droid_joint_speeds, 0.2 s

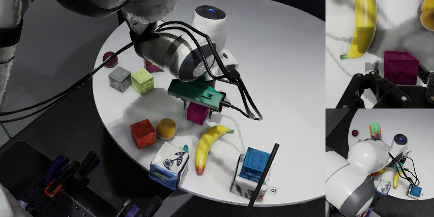R joints -8 34 0 -120 0 155 -18, 568 -84 24, 0 0 -100, -18 98 0, 77. Camera 17 -341 754, 53 37 -77, 58 -82 0

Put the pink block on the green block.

[0.00, 0.01, 0.00, 0.03, 0.00, -0.05, 0.00, 0.14]
